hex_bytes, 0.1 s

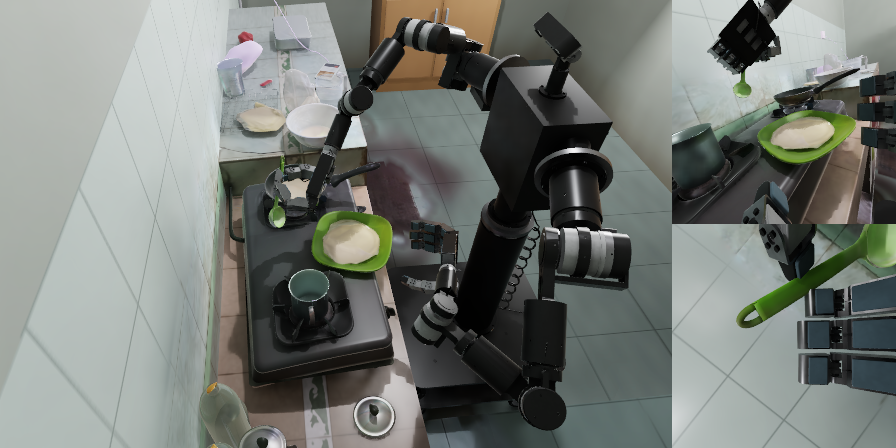R -171 868 1036, -94 -16 30, 29 5 96, 7, tips -113 -72 125, -93 -90 117, -63 -100 112, -41 -118 108. L 206 1040 876, -94 27 20, 12 -30 95, 114, tips -110 42 144, -162 175 129, -134 194 130, -107 213 121. Camera 1310, 0 71 71, 100 0 0

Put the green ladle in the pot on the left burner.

83064C6BD8B0844863F37800800800800800800800800800800800800800800800800800800000800800800800800800800800800800800800
